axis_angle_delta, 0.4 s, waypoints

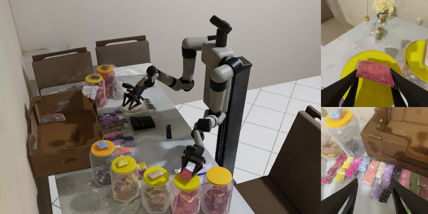R 521 -47 262, 71 37 -60, 39 -91 -11, 54. L 387 519 232, 65 57 -50, 66 -76 0, 49. Camera 858 1512 1342, -27 -78 -56, -95 33 0

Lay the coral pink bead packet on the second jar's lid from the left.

right rotation: -0.77 -0.03 -0.64 0.4; gripper: 5.4
left position: -0.1 0.2 -0.2; rotation: -0.23 0.46 0.86 0.4; gripper: 4.7
